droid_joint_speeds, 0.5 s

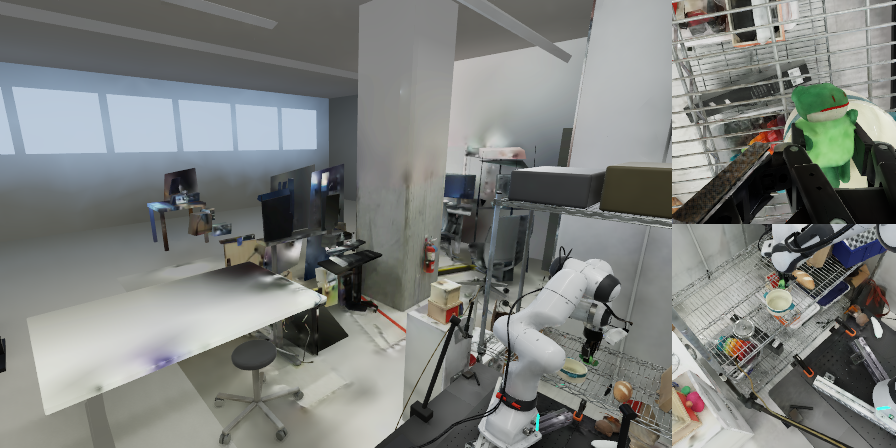R joints -19 38 16 -105 -16 143 -79, 644 -41 83, 1 0 -100, -100 8 -1, 33. Camera -1171 -425 1085, 59 77 -24, 79 -61 0

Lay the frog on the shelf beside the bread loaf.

[0.02, 0.40, -0.10, 0.27, -0.03, 0.14, 0.05, 1.00]
